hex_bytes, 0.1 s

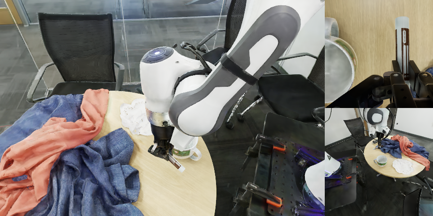R 24 568 360, 9 99 -7, -61 0 -79, 15. Camera 723, 1 71 71, 100 -1 0

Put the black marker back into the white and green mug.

7D37778007FF79A7FBFEA
